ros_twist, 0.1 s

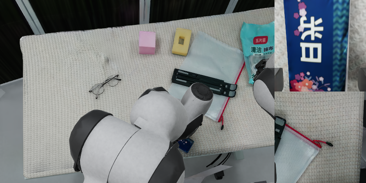R 321 -258 291, -3 -1 -100, -100 2 3, 85. L 273 -12 27, -18 16 -97, 73 -65 -24, 72. Camera 44 170 1180, 35 -5 -93, -14 -99 0

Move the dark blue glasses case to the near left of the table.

right_twist: {linear: {x: 0.000, y: 0.000, z: 0.000}, angular: {x: 0.00, y: 0.00, z: 0.00}}
right_gripper: {position: 0.085}
left_twist: {linear: {x: 0.000, y: 0.000, z: 0.000}, angular: {x: 0.00, y: 0.00, z: 0.00}}
left_gripper: {position: 0.072}
